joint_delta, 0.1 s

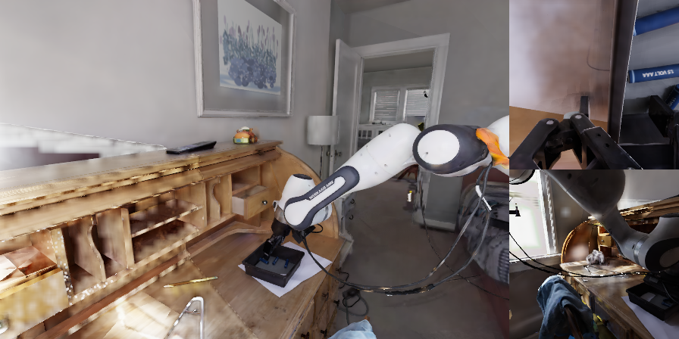R joints -8 55 14 -81 -7 154 -12, 798 65 11, 31 13 -94, -31 95 3, 61. Camera 165 670 537, 75 -63 -21, -64 -77 -1

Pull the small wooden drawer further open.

R500500500500500500500499
